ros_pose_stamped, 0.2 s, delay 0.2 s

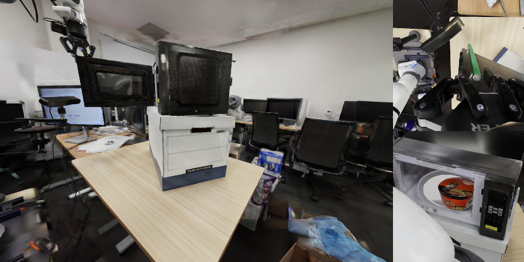R 393 324 548, -2 -13 -99, 100 -1 -2, 36. Camera 127 -601 388, 80 55 -24, 58 -82 5
pose: {position: {x: 0.3934, y: 0.3239, z: 0.5476}, orientation: {x: 0.710, y: 0.701, z: -0.053, w: 0.040}}
gripper: {position: 0.0356}

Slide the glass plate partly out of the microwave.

pose: {position: {x: 0.3909, y: 0.3083, z: 0.6207}, orientation: {x: 0.704, y: 0.705, z: 0.065, w: -0.047}}
